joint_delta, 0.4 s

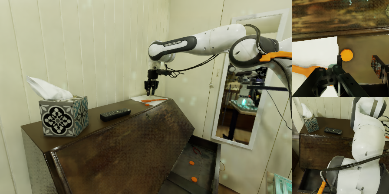R joints -4 35 5 -61 -1 101 -7, 747 -10 476, 5 3 -100, -13 99 2, 54. Camera 190 591 634, 69 -69 -22, -70 -72 6

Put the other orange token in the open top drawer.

R509562492596487465515501
